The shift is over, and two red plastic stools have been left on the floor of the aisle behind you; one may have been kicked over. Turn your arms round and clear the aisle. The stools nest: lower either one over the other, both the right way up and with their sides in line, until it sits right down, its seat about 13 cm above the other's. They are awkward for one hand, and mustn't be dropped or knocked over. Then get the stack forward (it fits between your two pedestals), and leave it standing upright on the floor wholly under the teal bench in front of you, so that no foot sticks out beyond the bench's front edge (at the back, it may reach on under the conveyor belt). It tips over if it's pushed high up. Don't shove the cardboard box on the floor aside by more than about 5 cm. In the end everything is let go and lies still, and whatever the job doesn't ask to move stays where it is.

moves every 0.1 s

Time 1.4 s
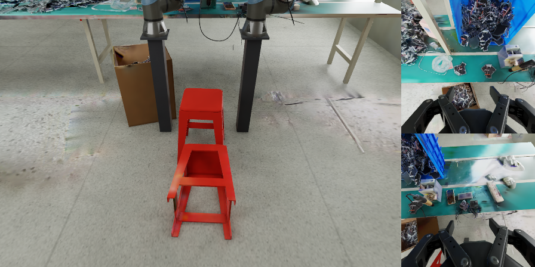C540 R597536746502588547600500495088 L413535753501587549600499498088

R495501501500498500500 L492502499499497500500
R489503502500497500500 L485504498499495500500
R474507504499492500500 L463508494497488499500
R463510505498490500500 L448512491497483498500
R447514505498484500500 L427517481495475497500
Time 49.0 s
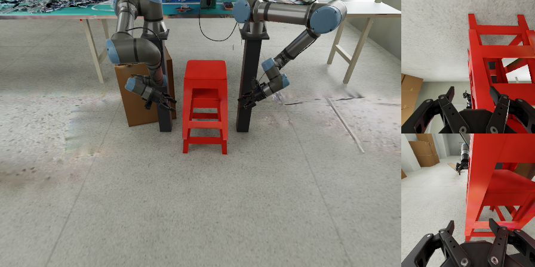C540 R554723587416555504502496600087 L457724585584554497503500600088

R536450482514499497500 L463431456498502505500
R527466482522499494500 L453431465498502506500
R523475481528498492500 L448432469498502507500
R514497475535496487500 L440439480498501509500
R508509470538495483500 L438445484498501510500
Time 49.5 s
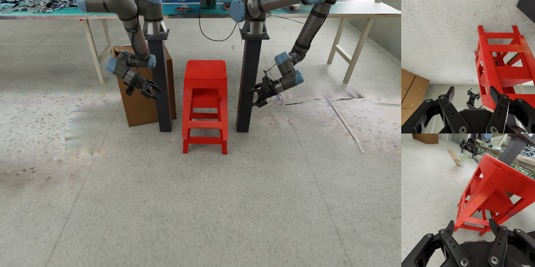C540 R565712578422558524495457590087 L435695570578563493505504600088

R495528466539495478500 L438455491499501510500
R488535465537495476500 L441461493499501509500
R476547466534494473500 L444469497500500509500
R469552468532493471500 L445471497500500509500
R458560474528492468500 L446473498501500510500
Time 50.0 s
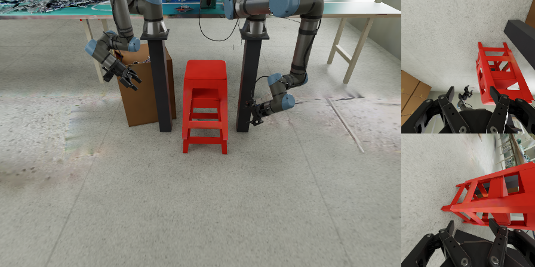C540 R557730562443563552463423552087 L409679567568573493506505600088

R452563479525492467500 L446474499501500510500
R446566488521492466500 L448475500501499509500
R444568492518492466500 L450475500501499508500
R442568505514491466500 L453475501501499508500
R441568511511491466500 L454475501501499508500
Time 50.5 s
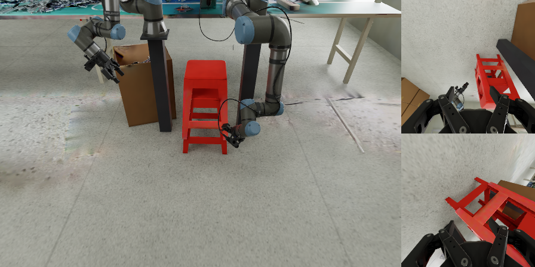C540 R532760556470568567421443522087 L386668567557582495504504600088

R443566522508491467500 L455476502501500508500
R444567526506492468500 L456476503502500507500
R451562533504492471500 L460476504502500507500
R454560536502492472500 L462476504502499506500
R465549536500493477500 L468479504501499506500
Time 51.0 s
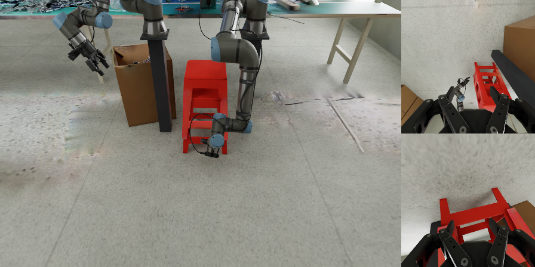C540 R509788568494571570402484507087 L368657568548588498503501600088

R472541532499495481500 L473483503501500504500
R484526523499497488500 L483488502501500503500
R489518516499498492500 L488492501
R497508509500499497500 L495496501
R499505504 L497498500
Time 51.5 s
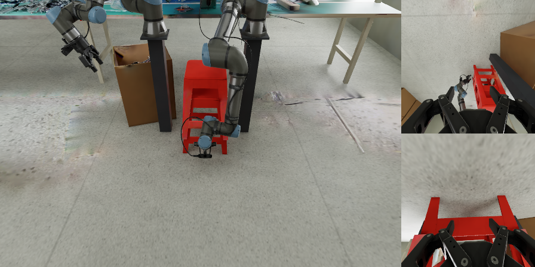C540 R502798576502572569400500503087 L362653569545589499503500600088

R501501502
hold
R501501502
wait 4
R500505501
R500509502
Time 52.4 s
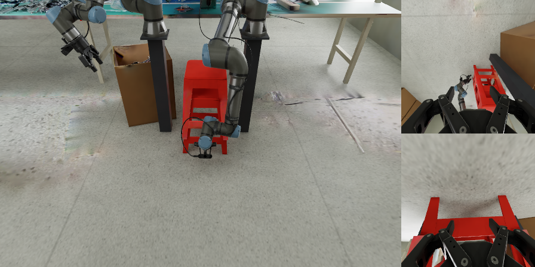C540 R502799576502572570400500503087 L362653569545589499503500600088

R500521504
R500529506
R500537508500501500500
R500538510
R500530519
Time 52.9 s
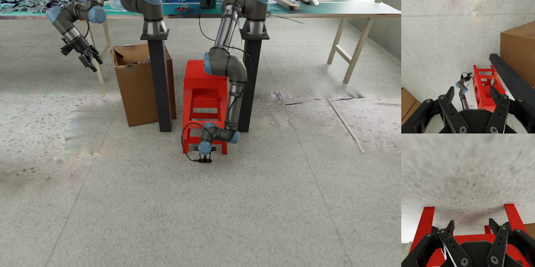C540 R502813579502572569400500504087 L362653569545589499503500600088

R501521528
R502508532
R502503528
R501496518
R498492508
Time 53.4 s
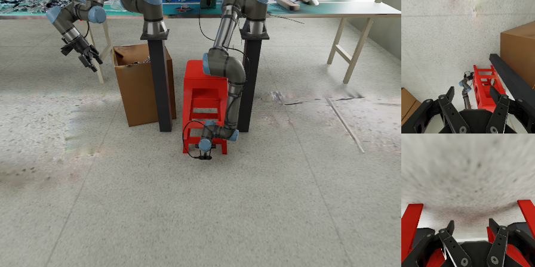C540 R503816591502572570400500504087 L362653569545589499503500600088

R498488502
R499487501
R499489500
R499492500
R499495499
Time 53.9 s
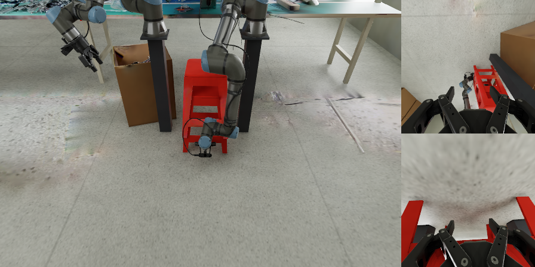C540 R503812592502572570400500504087 L362653569545589499503500600088

R499497499
R499498499
R499499499
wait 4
R499499502
R500499505
R500499507
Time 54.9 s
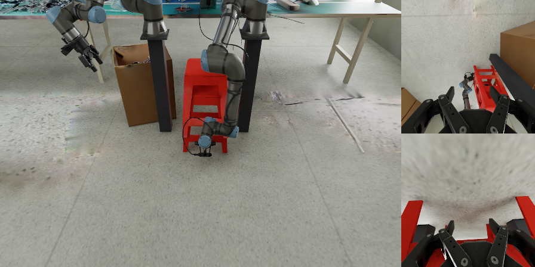C540 R503812593502572569400500504087 L362653569545589499503500600088

R500499508
R500499510
R500500512
R501500517
R501500520
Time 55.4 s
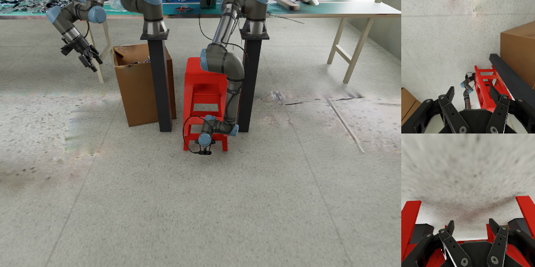C540 R503812598502572569400500504087 L362653569545589499503500600088

R502499526
R502499528
R502499531
R502500532
R502500532
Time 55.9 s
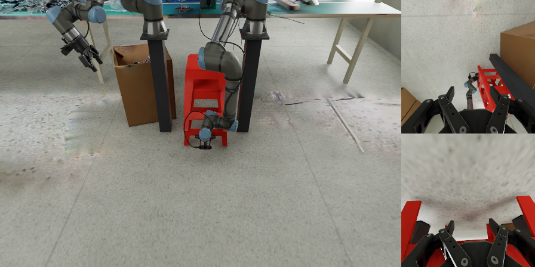C540 R503812611502572569400500504087 L362653569545589499503500600088

R502500532500499500500
R502499533
R500500500
R500500500
R497501479
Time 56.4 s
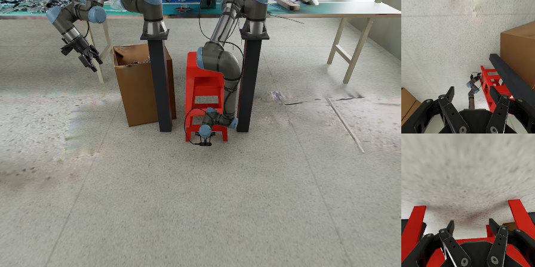C540 R503812617502572570400500503087 L362653569545589499503500600088

R499499485
R499500494
R499500497
R499500498
R500500501
R500500504
R501499512
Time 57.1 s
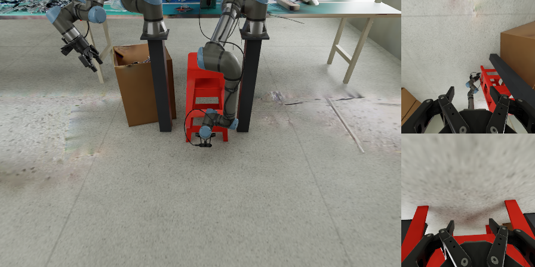C540 R503812616502572570400500503087 L362653569545589499503500600088

R501499516
R502499523
R501500525
R502500530
R503500532
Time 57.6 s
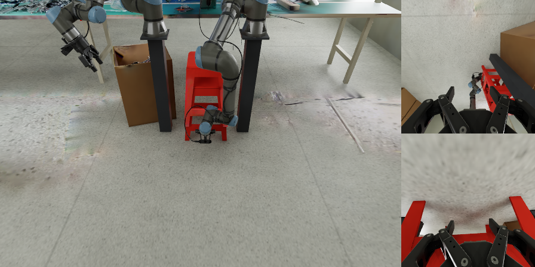C540 R503812626501572569400499503087 L362653569545589499503500600088

R504500534
R503501534
R504500534
R504501534
R504500534
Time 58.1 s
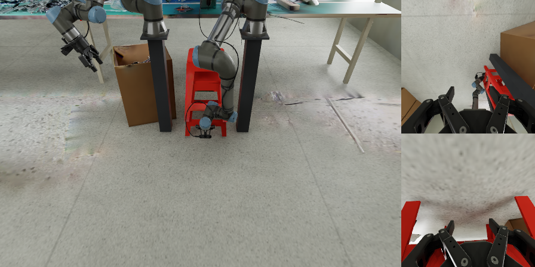C540 R504812639501572569400499503087 L362653569545589499503500600088

R504501535
R504500534
R504500534
R504500534
R504500534
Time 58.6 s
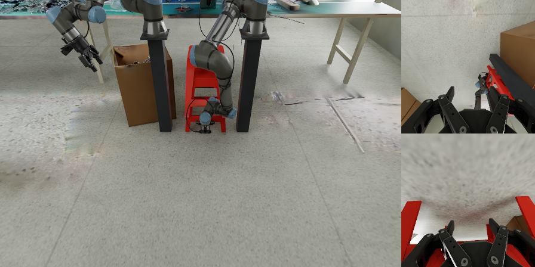C540 R504812652501572569400499503087 L362653569545589499503500600088

R504500534
R504500533
R504500534
R504500534
R504500534
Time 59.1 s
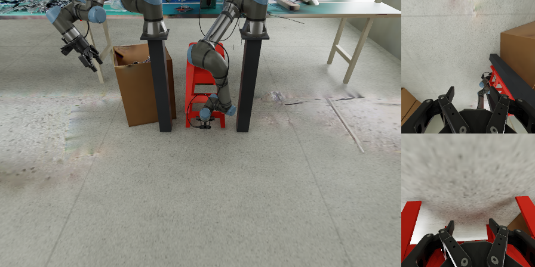C540 R504812666501572569400499503087 L362653569545589499503500600088

R505500534
R505500533
R505500533
R504500533
R504500533
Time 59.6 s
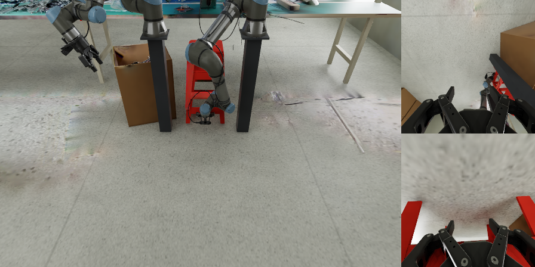C540 R505812679501572569400499503087 L362653569545589499503500600088

R504500532
R505500532
R505500527
R504500521
R503500511
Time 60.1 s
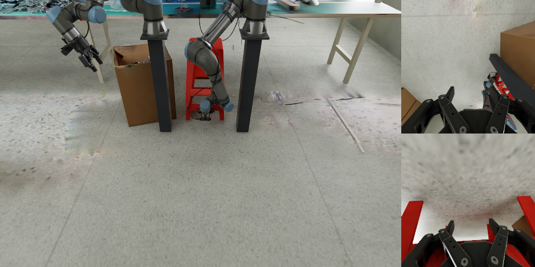C540 R505812690502572569400499503087 L362653569545589499503500600088

R502500506
R502500502
R502500502
R502500502
R502500502
R502500502
R502500502
R502500505
R502500508
R503500515
R503500519
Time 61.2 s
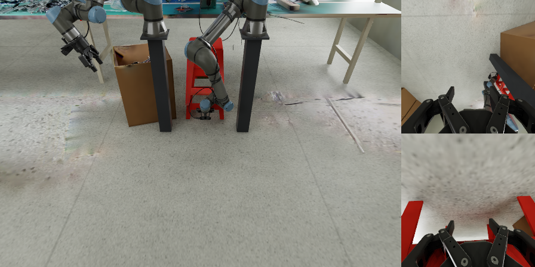C540 R505812693502572569400499503087 L362653569545589499503500600088

R503500526
R503500529
R504500531
R504500531
R504500531
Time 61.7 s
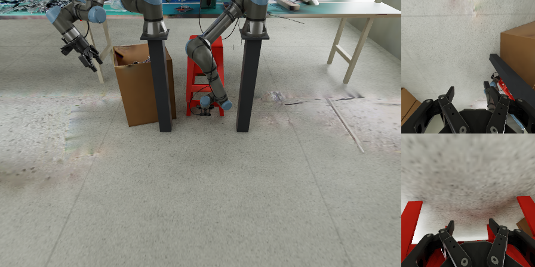C540 R505812706502572569400500503087 L362653569545589499503500600088

R504500531
R500500500
R500500500
R499499484
R500498492
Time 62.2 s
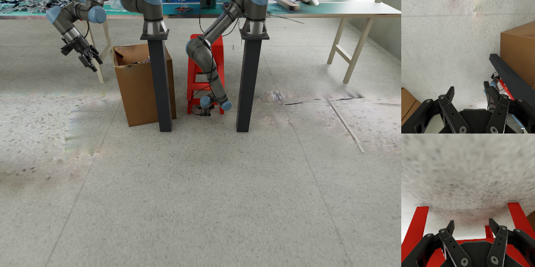C540 R505813705502572569400500503087 L362653569545589499503500600088

R499500496
hold
R501499504
R501499507499499500500
R502497513
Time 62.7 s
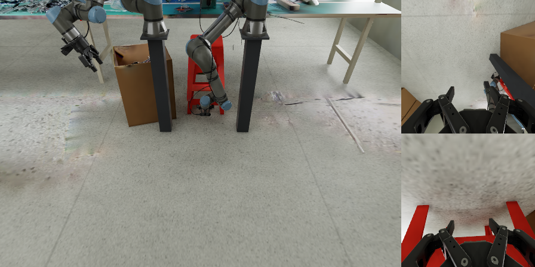C540 R505812706501572569400499502087 L362653569545589499503500600088

R502497517
R504498523
R503500526
R503501528
R503500529
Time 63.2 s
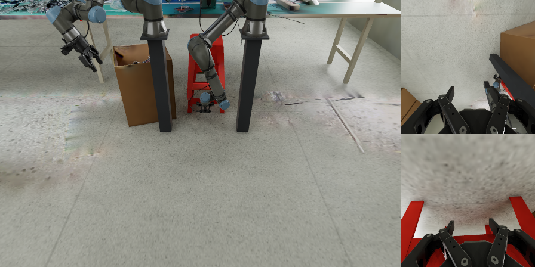C540 R505812716501573568400500502087 L362653569545589499503500600088

R503500529
R503500529
R503500529
R503500528
R504500528
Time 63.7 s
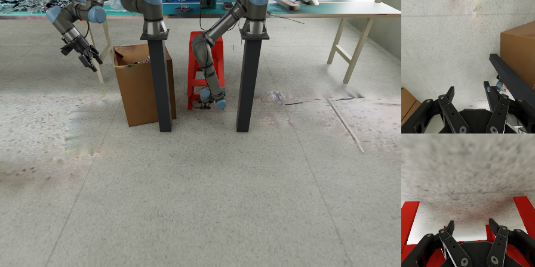C540 R505812728501573569400500502087 L362653569545589499503500600088

R504500528
R503500529
R503500529
R503500528
R500500500
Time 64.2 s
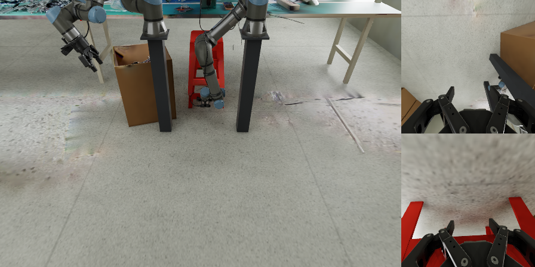C540 R506812737501573568400500502087 L362653569545589499503500600088

R500500500500500500500
R499502472
R498501495
R500500496
hold
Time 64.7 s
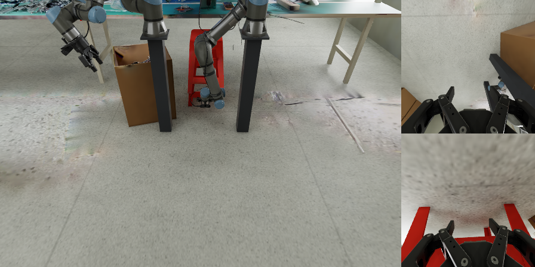C540 R506813733501573568400500502087 L362653569545589499503500600088

hold
R501499506
R501498512501500500500
R502498517
R502498516502500500500
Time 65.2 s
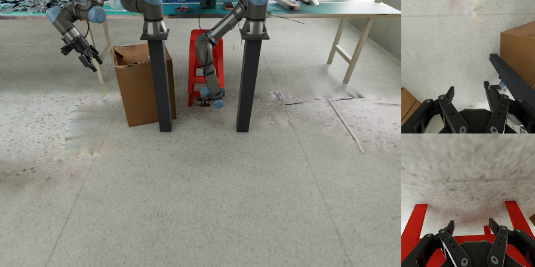C540 R505812737501573569400500502087 L362653569545589499503500600088

R504499512
R503499512
R503500513
R502501517
R502500517
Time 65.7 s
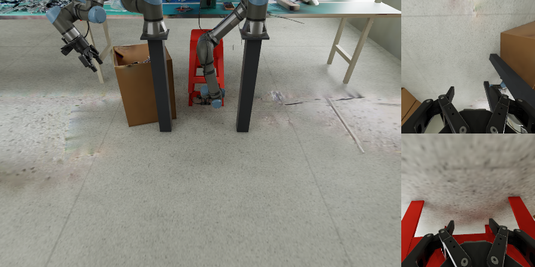C540 R506812743501572569400500502087 L362653569545589499503500600088

R501500513
R502500513
R502500514
R502499518
R502499517
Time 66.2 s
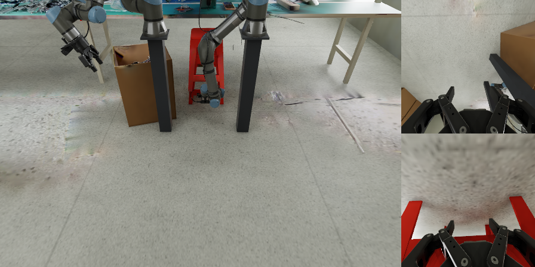C540 R506812750501572569400500502087 L362653569545589499503500600088

R502500513
R502500513
R502500514
R502500517
R502500517
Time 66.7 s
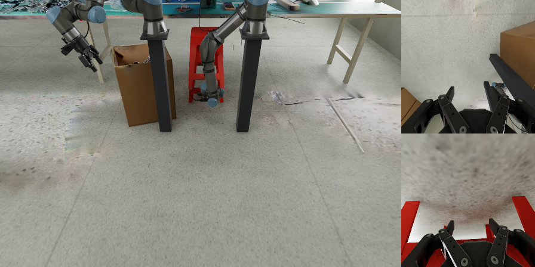C540 R506812756501572569400500502087 L362653569545589499503500600088

R502500513
R502499513
R502500513
R502500517
R501500517
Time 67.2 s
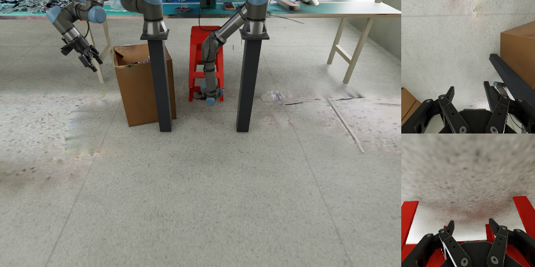C540 R506812763501572569400500502087 L362653569545589499503500600088

R502499513
R501499513
R502500514
R501500518
R502500517
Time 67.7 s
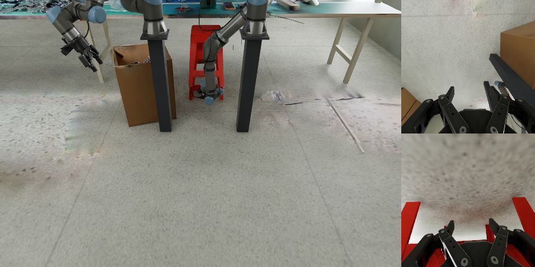C540 R507812767501573569400500501087 L362653569545589499503500600088

R500500500
R500500500500500500500
R500502480
R498500495
R499500496
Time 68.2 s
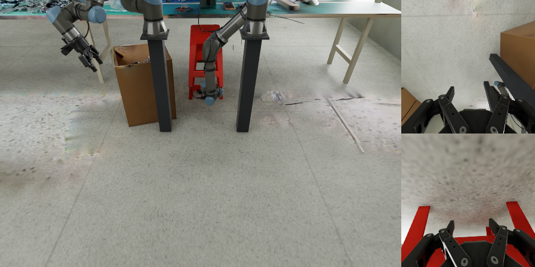C540 R507812765501573569400500501087 L362653569545589499503500600088

hold
R500499506
R501499512
R501499517501501500500
R501499516
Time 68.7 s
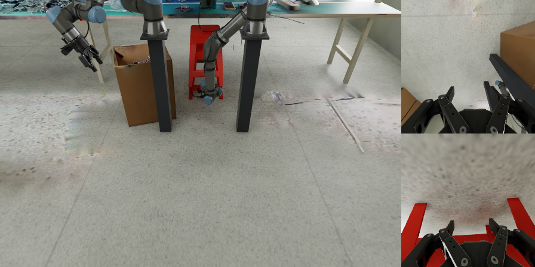C540 R506812770501572569400500502087 L362653569545589499503500600088

R502500511
R503500511
R502500512
R502500514
R502500511
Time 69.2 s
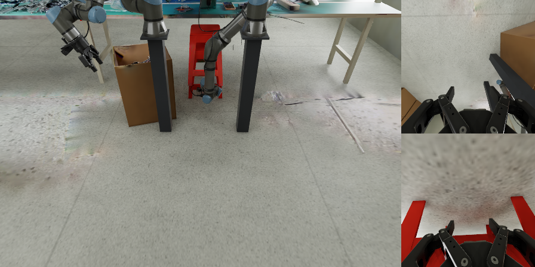C540 R506812775501572569400500502087 L362653569545589499503500600088

R502500510
R502500510
R502500508
R502500507
R501499506
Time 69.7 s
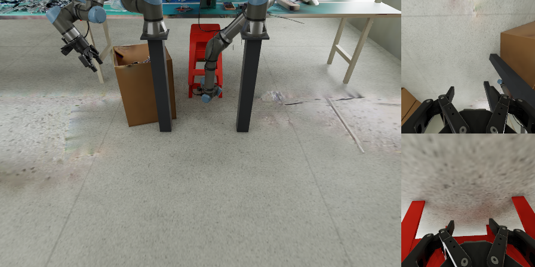C540 R507812778501572569400500502087 L362653569545589499503500600088

R501499507
R501500506
R501500506
R501500506
R501499505
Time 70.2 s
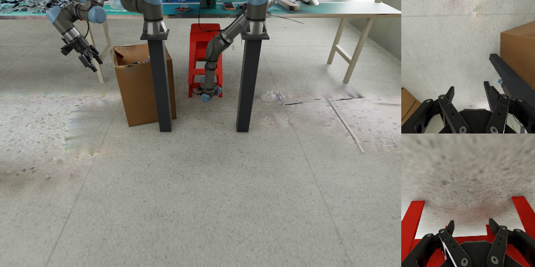C540 R507812781501572569400500502087 L362653569545589499503500600088

R501499505
R501500504
R501500504
R501500503
R501499503
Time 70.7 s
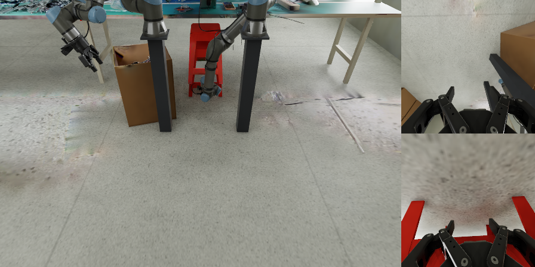C540 R507812782501572569400500502087 L362653569545589499503500600088

R501499504
R501499504
R500499504
R501500503
R501500503
